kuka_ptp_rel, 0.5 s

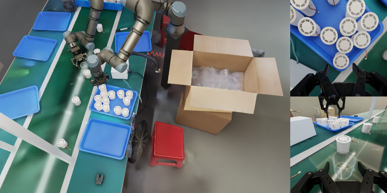R joints -88 -168 -71 -9 148 -65, 759 -109 27, 17 86 -49, 98 -19 0, 81. L joints -83 -145 -72 -53 90 -70, 769 187 102, 0 0 -100, 97 -23 0, 70. Camera 1072 1026 1466, -31 -35 -88, -74 67 0

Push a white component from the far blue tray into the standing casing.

R: GRIP(79.1)
L: PTP_REL {A1 -0.04, A2 -1.81, A3 0.38, A4 1.44, A5 0.00, A6 -0.04}
L: GRIP(68.0)
